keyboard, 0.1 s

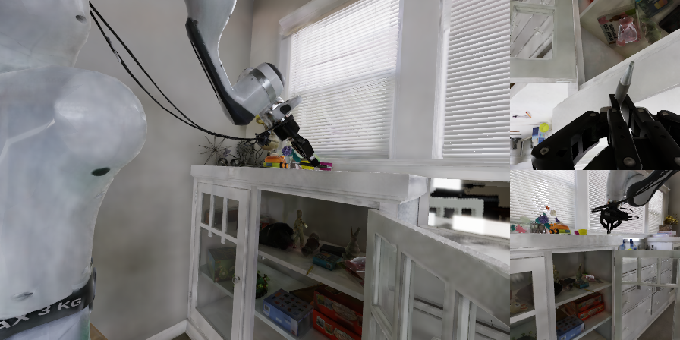R 187 -38 658, 68 73 8, -2 -9 100, 10. Camera 373, 0 0 100, 100 -6 0

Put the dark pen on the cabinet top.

> d16 r9 w17 q3 x10
